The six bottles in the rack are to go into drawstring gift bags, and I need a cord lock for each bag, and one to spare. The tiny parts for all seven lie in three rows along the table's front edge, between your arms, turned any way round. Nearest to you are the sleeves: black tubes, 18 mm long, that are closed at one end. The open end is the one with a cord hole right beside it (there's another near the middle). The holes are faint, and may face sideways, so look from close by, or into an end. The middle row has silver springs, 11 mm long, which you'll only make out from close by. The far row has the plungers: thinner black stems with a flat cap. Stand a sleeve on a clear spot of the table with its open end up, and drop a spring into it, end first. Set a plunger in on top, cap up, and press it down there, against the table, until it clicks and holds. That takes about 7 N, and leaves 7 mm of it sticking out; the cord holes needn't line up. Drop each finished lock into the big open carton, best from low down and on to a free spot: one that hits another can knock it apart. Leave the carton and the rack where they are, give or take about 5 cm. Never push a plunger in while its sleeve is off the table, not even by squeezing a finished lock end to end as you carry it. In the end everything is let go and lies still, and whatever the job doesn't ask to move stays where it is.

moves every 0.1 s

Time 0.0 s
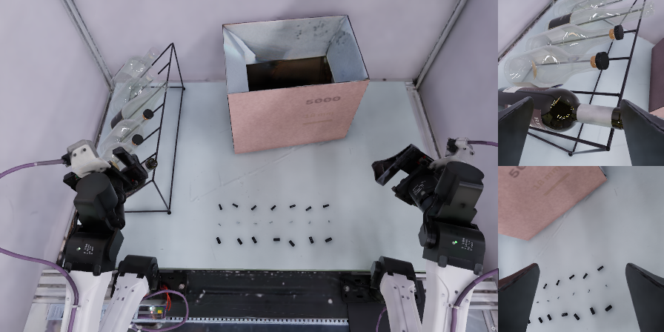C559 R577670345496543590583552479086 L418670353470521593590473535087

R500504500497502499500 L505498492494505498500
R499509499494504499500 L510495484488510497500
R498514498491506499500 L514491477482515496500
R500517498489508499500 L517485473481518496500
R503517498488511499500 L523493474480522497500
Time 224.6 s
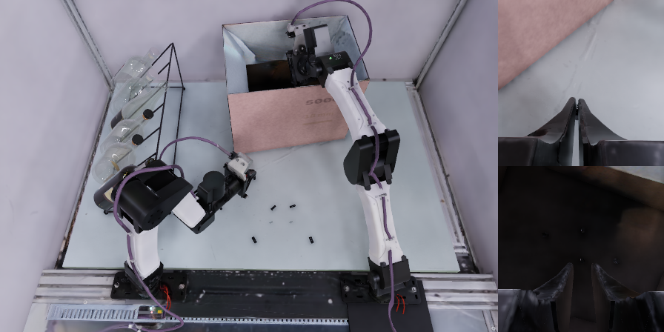C559 R530693442469565569591500541019 L499725378564518575576499435003

R500504500
R500503500
R500503500
R500503500
R500504500
R500506500
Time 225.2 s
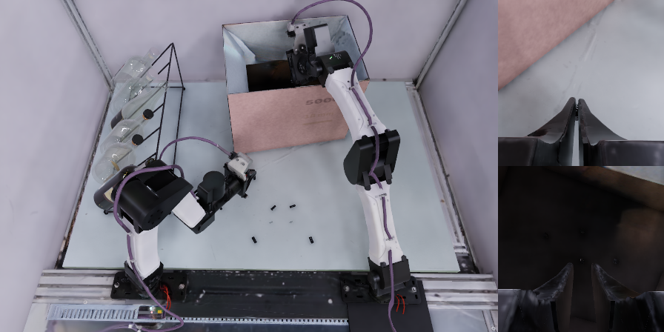C559 R530693442469565570591500541019 L499725378564518575576499435003

R500505500
R500506500
R500505500
R500505500
R500505500
R500505500
R500505500
R500504500
R500505500
R500505500
R500504500
R500502500
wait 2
L500502500
L500505500
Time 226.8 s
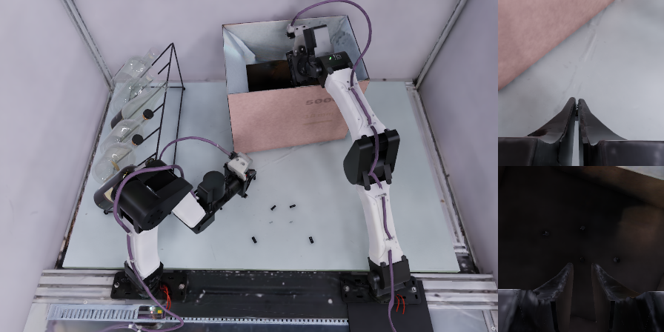C559 R531694442469566569591500541019 L499725378564517575576499435003

L500508500
L500512499
L499517499498500502500
L499520498498500503500
L498519498498500503500
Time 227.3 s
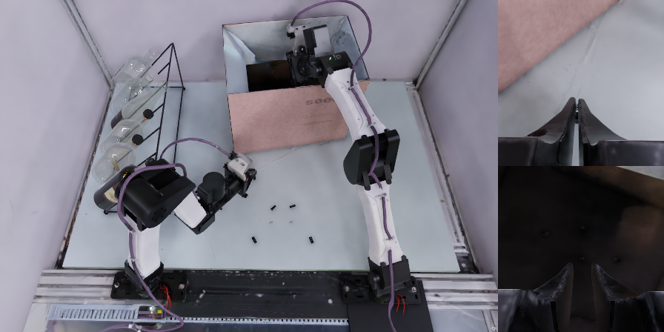C559 R531694442469566569591500541019 L500725379564516575576499435003

L499517498498500502500
L498515499498500502500
L498513499498500502500
L498513498498500502500
L499513498498501503500
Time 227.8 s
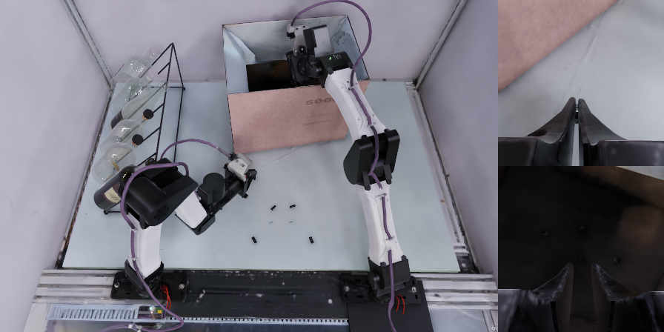C559 R531694442469566569591500541019 L500726379564515575576499435003

L499514498498501503500
L498513498498500503500
L499509498
L500504499
L499503499
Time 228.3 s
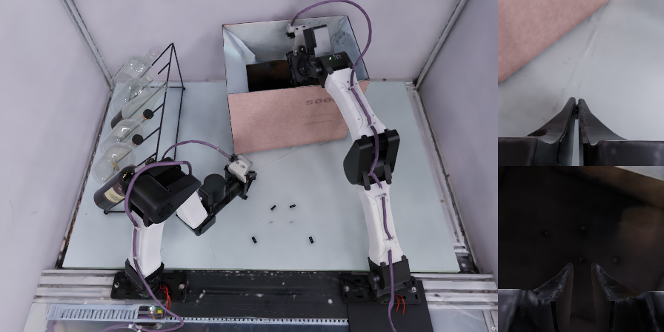C559 R531694442469565569591500541019 L500728379564517575576499435003

L498504499
L499504499
L499503499
L499503499
L499503499
L499503499
L499503499
L499503499
L499503499
L499503499
L499503499
L499503499
L499503499
L499503499
L499503499
L499498499
L500494500499500500500
L499493499
L499492499498500500500
L499492499
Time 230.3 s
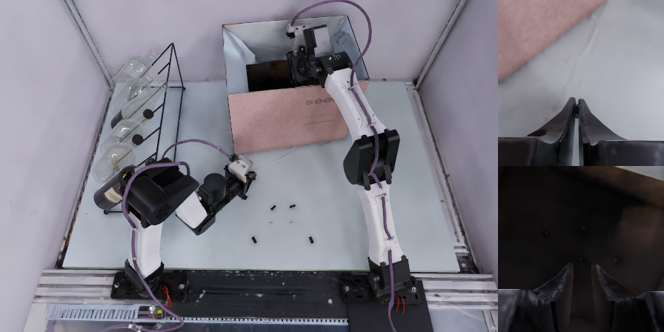C559 R531694442469565569591500541019 L499729378564519574576500435003

L499493500
L501491500
L502487501502500497500
L502487501502500497500
L501487502503500497500
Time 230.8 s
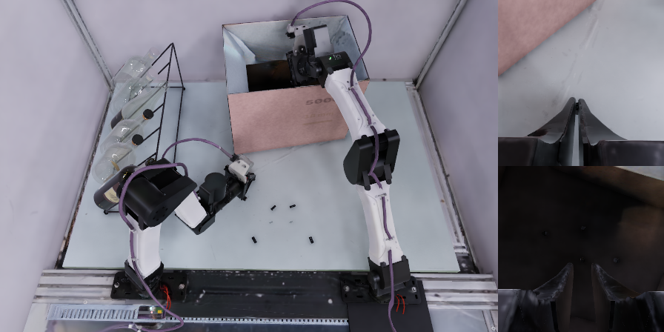C559 R531694442469565569591500541019 L499730378564522574576500435003

L502488502503500497500
L501490502503500497500
L502492501502500497500
L501493501502500498500
L501493501
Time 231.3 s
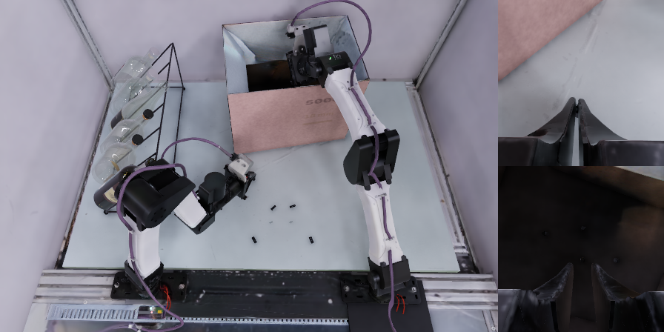C559 R531694442469565569591500541019 L499728378564520574576500435003

L501494501
L501496501
hold
hold
hold
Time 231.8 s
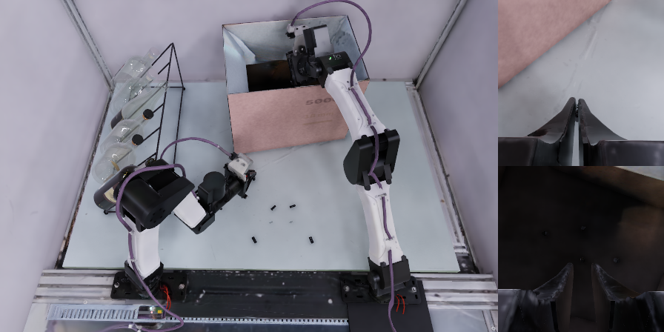C559 R531694442469565569591500541019 L499726378564518575576500435003

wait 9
L499502499498500500500
L499502498497500501500
L499502498497500501500
L499502498
L499501499
L499502499
